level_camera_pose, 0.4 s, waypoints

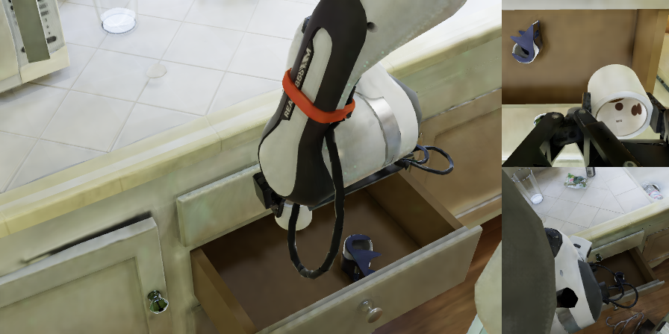R 62 818 700, -8 99 13, -87 -1 -49, 54. Camera 757, 0 73 68, 100 0 0
R515704425492599513413499451054

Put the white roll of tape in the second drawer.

R512750428491599515414500450014
